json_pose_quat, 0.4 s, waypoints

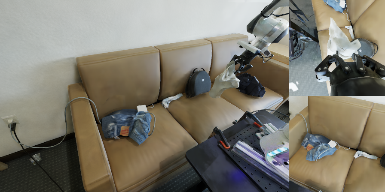R 464 -329 378, 14 41 -90, 97 -23 4, 54. Camera 43 607 835, 64 -38 -67, -46 -89 6
{"arm": {"position": [0.464, -0.329, 0.378], "rotation": [0.119, -0.762, -0.609, -0.185], "gripper": 0.054}}

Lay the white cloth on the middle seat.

{"arm": {"position": [0.456, -0.400, 0.380], "rotation": [0.136, -0.764, -0.601, -0.191], "gripper": 0.014}}
